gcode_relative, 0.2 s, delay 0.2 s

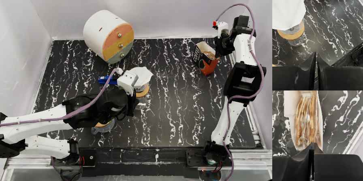R 493 -395 146, 52 22 -82, 40 -92 0, 0. L 152 10 285, 70 -56 -45, -54 -82 18, 0. Camera -210 -15 952, 52 4 -85, 1 -100 -4

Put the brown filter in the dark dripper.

T1 G91 G1 X-3.5 Y0.8 Z23.5 A0.9 B-2.4 C0.4 S0.0
